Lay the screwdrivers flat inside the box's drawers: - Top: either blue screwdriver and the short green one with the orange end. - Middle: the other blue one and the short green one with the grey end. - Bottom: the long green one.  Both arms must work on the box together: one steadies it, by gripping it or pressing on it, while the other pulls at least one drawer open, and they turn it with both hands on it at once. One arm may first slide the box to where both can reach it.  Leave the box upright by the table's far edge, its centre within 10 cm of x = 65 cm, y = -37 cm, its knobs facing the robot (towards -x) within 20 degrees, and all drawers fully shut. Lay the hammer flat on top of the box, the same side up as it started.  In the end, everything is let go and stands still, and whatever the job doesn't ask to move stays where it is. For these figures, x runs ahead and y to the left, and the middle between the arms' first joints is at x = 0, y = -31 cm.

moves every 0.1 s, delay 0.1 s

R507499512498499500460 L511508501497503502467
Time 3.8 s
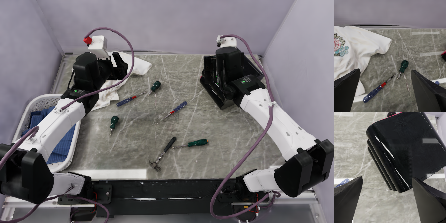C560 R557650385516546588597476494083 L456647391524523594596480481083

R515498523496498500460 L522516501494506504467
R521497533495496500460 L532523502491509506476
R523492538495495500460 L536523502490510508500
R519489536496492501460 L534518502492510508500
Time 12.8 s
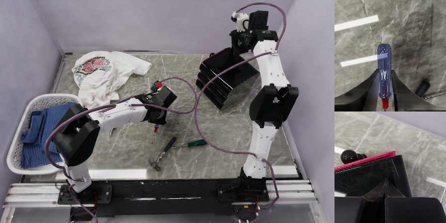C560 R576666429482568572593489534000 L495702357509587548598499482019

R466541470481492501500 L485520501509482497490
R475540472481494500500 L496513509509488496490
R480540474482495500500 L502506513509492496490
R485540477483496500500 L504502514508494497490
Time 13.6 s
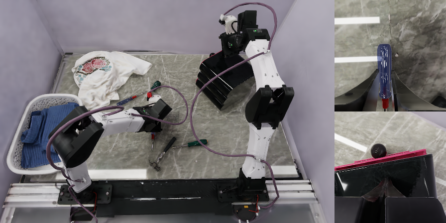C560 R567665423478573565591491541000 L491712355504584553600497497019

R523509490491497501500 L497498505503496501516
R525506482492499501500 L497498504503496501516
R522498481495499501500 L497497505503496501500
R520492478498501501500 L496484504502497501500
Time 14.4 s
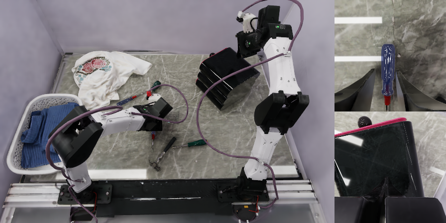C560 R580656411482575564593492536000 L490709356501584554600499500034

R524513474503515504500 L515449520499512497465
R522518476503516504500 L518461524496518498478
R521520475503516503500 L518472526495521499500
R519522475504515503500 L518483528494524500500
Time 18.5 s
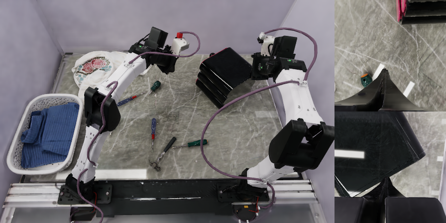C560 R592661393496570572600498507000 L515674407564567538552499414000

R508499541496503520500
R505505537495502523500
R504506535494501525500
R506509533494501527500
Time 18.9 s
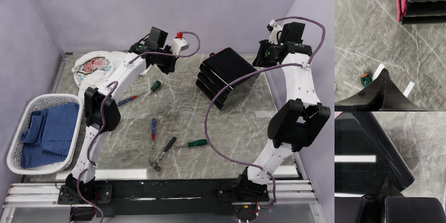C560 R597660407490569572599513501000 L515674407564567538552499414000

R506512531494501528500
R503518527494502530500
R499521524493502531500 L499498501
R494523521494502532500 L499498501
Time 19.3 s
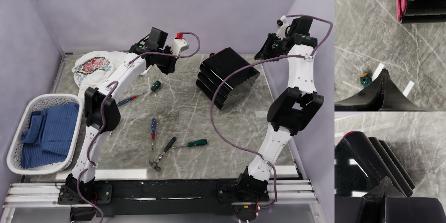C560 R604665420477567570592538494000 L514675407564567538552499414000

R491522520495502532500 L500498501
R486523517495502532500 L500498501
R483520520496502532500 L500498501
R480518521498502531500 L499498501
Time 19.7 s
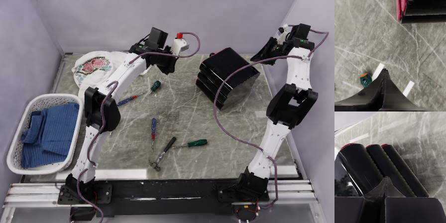C560 R604673425464564568580559486000 L514675407564567538552499414000

R478517522499502531500 L500498501
R475513514500501526500 L500498501
R473512507500500521500 L500498500
R469508500500497514500 L500498500
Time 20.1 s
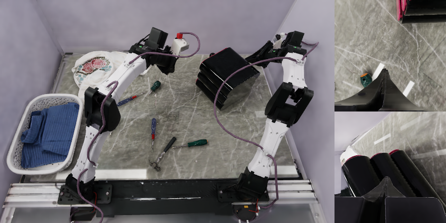C560 R600680431453556568562576480000 L514675407564567538552499415000

R465495497502493509500
R458480496506489505500
R453474493507487503500
R453476489506486502500
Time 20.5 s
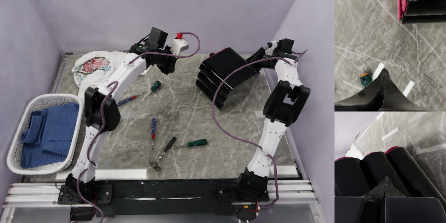C560 R594687430448555565556580477000 L514675407564567538552499415000

R448477485505483503500
R443478483504481503500
R441481480504480503500
R442482476502480504500
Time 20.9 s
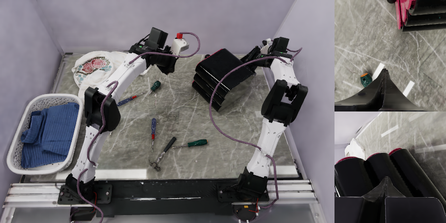C560 R587685430445554564558579483000 L514675407564567538552499415000

R443483474501480504500
R444484472501480505500
R445485470501479505500 L500498500
R448485469500480505500 L500498500
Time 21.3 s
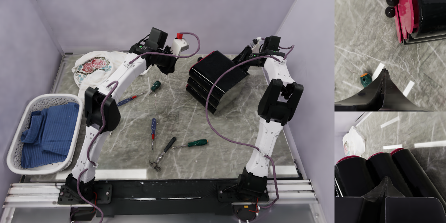C560 R577685427439554558560579490000 L514675407564567538552499415000

R451485471500481505500 L500498500
R458486472499484505500 L500497500
R463486474499486505500 L500497500
R470486476499488505500 L500497500
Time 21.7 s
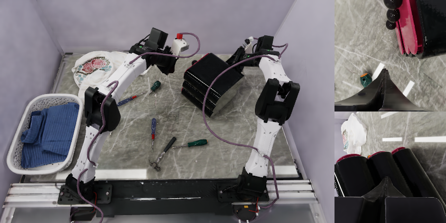C560 R570684424434554552561579496000 L514675407564567538552499415000

R474486479499489505500 L500497500
R488480484501491498500 L500497500
R500474488503492492500 L500497500
R508463485506494485500 L500497500
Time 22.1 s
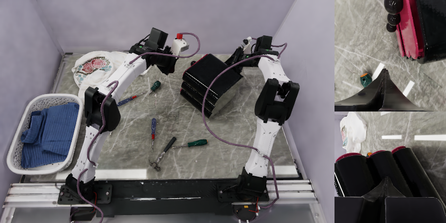C560 R569684423433555551562578498000 L514675407564567538552499415000

R515459482508496479500 L500497500
R520463476507498476500 L500497500
R523456475508499474500 L500497500
R524450475511499473500 L500497500
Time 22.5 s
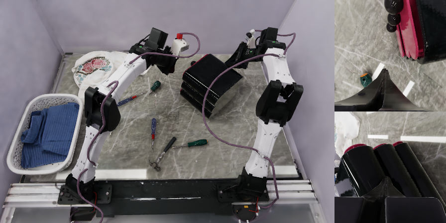C560 R573676420442563552575567503000 L514675407564567538552499415000

R523448473512500473500 L500498500
R522453468512500473500 L500498500
R521461464510500473500 L500498500
R522476460509501472500
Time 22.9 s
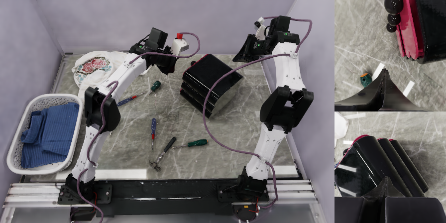C560 R579661413459568561589546508000 L514675407564567538552499415000

R523487459508501471500
R523499462508501473500
R521501471509500475500
R518501480510500479500
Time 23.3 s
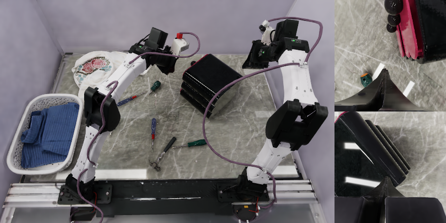C560 R585659399478573564597523507000 L514675407564567538552499415000

R512500491508499484500
R509500495507499487500
R507500496507498489500
R504502493505498490500
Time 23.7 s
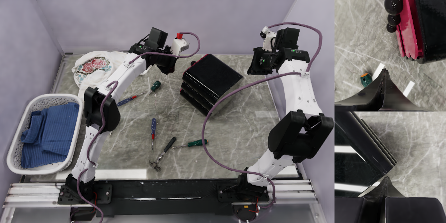C560 R589661394489573568599510506000 L514675407564567538552499415000

R503499493505498491500
R502496495506498492500
R501497495505497493500
R500499494505497493500
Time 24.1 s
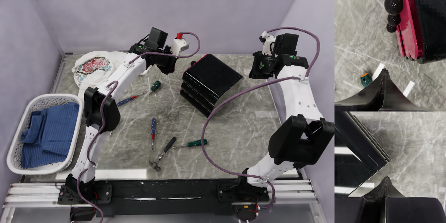C560 R591663392494572569600504505000 L514675407564567538552499415000

R500499495504497493500
R499498497504497494500
R498496499504497495500
R497495501504497497500
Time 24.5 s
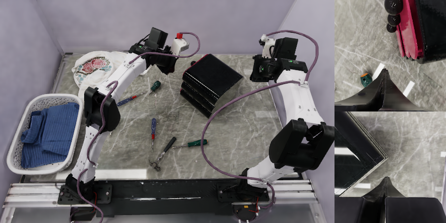C560 R592664390497572570600500505000 L514675407564567538552499415000

R496496500503497497500
R496496500502497497500
R496496500502497497500
R496496500502497498500
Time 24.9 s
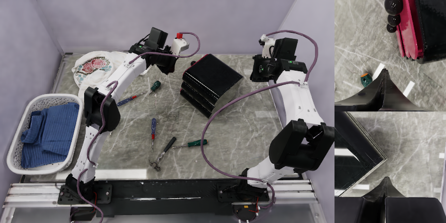C560 R592663390497571570600498506000 L514675407564567538552499415000

R498497500
hold
hold
hold
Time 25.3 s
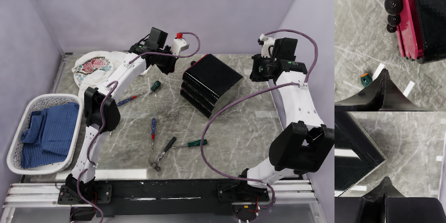C560 R591662390497570572600496508000 L514674407564567538552499415000

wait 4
R498513501 L511502503502500497500
R497524503500501501500 L521504506504499494500
R496534503500502501500 L531507508505499492500
R495533506501503501500 L536512507505499490500
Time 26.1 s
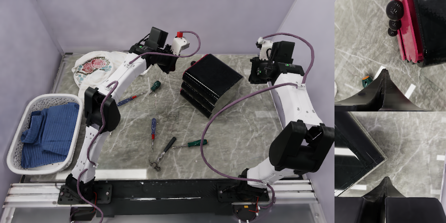C560 R590670389496572570600497508000 L517673409566563541552501415000

R493524512503504500500 L536514504504499491500
R492516517504504500500 L533519503503499492500
R491510519504504500500 L525516500501498495500
R491511519502504501500 L519516497500497497500
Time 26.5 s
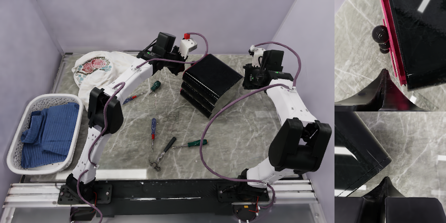C560 R587675391496569572600496509000 L528673408572554543551501414000

R491512523500502501500 L508518492497497502500
R490511527499500501500 L500520487495497506500
R482506538498497502500 L494516480493497508500
R474498546499494502500 L491514474492497509500
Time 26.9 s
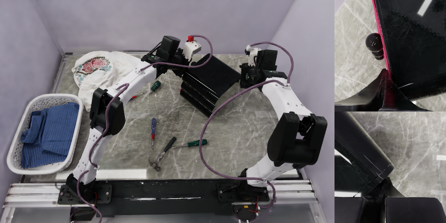C560 R587679395499571571600494507000 L530674407571555544552501415000

R468497544496492502500 L488513469491497509500
R464500537493490502500 L488512467491497509500
R462503529491490503500 L489512467491498508500
R461505524490489502500 L490512468492498508500
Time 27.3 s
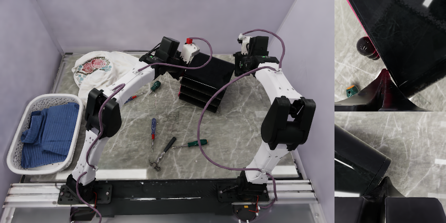C560 R581676411496572570599493513000 L525674401564562545556502417000

R458507519489488502500 L491514468492497506500
R455508516489488502500 L491514467493497505500
R454510513490488502500 L492514467493496505500
R454511509491488502500 L494512470495496504500
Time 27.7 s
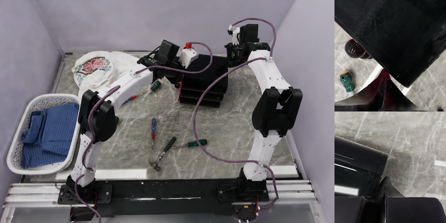C560 R574675419493574567598492519000 L522675393561567543557501418000

R455512506492488503500 L496510473496495503500
R455513505492488503500 L496511473497495502500
R456513503493488504500 L498510478498495501500
R456514501494489504500 L499509481499495500500
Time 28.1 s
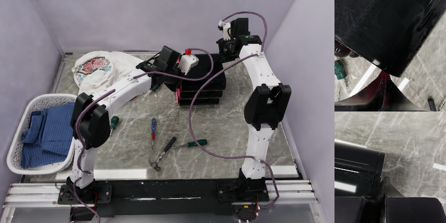C560 R565674424489575565596491527000 L520676384557570542560500420000

R461515497494490505500 L500508488499495500500
R464516495494492505500 L501508492499496500500
R469517493493493505500 L502508496499497500500
R472518493493494505500 L502509497
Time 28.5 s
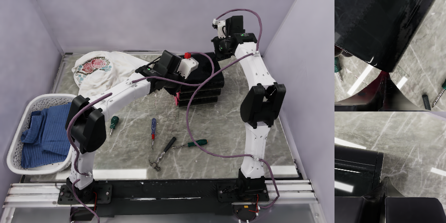C560 R562674426487574565595490531000 L520676381556571544562500422000

R485512496493494505500 L489509494
R498507499493494505500 L476509491
R501493499498494506500 L464509491500500498500
R506480499502496506500 L461505496501502496500
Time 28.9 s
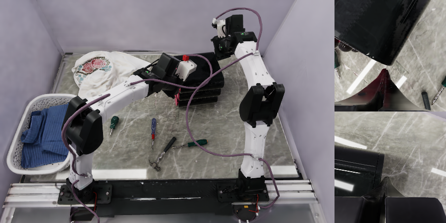C560 R561673426484575564594491533000 L517677378555571543563499422000

R508469493505498504500 L469504512503507490540
R508456489508499503500 L481507524504512486540
R506450477508500502500 L494510528505517483540
R503449468507501502500 L501512527505520482518
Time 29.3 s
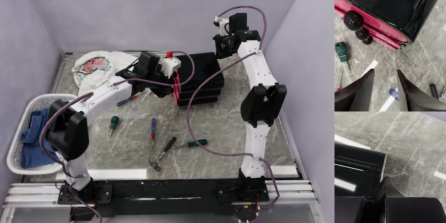C560 R562668424480573566593494535000 L505673383565562544559495420041

R500457462505502502500 L502515525506522483514
R498466462504503502500 L501520523506523484507
R496479460502504502500 L496520520508523484500
R492487460501505502500 L492517518509522484500
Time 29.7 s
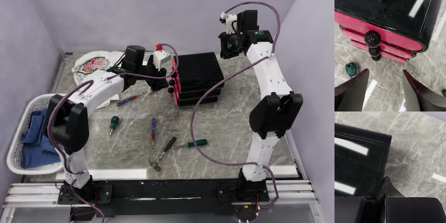C560 R562657413480570568593493535000 L504671391580547538546493412055

R491493459500506503500 L487514515511522484500
R492494460501507503500 L484515512512522485500
R494499461502508503500 L489520505508518490500
R495502463502509503500 L496523499503513494500
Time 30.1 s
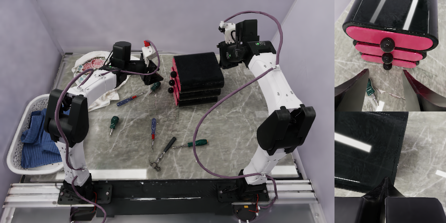C560 R559657399480571567594495534000 L499668398591529529531499405055

R495505467502509503500 L502525494499509498500
R497506475503509502500 L503526493497506500500
R498506481502508502500 L502529494496505501500
R500503490502507502500 L502530495495504501500
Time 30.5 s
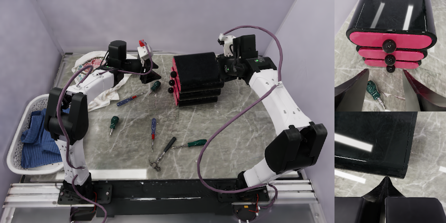C560 R556661385482571568595496530000 L498667398594524524524504403055

R501502494502507502500 L501528496495502501500
R501502494502506502500 L500521497495501501500
R501504492502506501500 L500509498
R500502492502505501500 L500498500
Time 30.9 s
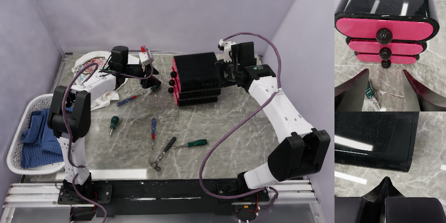C560 R556663383483571569596496527000 L498675397594526521522499402055

R501500494502505501500 L500495500
R501500496502505502500 L500496501
R501502496501505502500 L500496501
R501503495501505501500 L500496501
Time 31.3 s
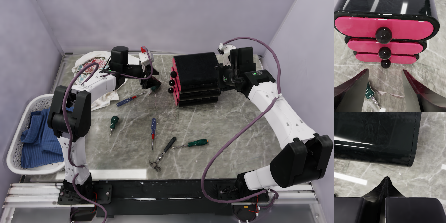C560 R556664380484570569596496526000 L498675397594526520521499402055

R501501497501504501500 L500496501
R501498499501504501500 L500496501
R502497502501504501500 L500496501
R502497502501504501500 L500496501
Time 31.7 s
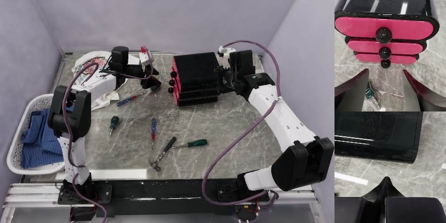C560 R555665378484570569597496525000 L498675397594526520521499402055

R502497502501504501500 L500496501
R502497502501503501500 L500496501
R502498501501503501500 L500496501
R501498501 L500496501
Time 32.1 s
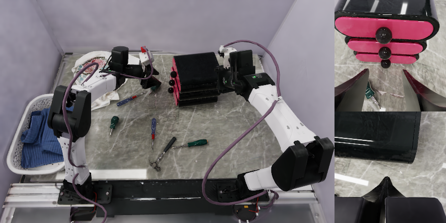C560 R556665379485570570597497524000 L498675397594526520521499402055

R501498501 L500497501
L500497500
hold
hold
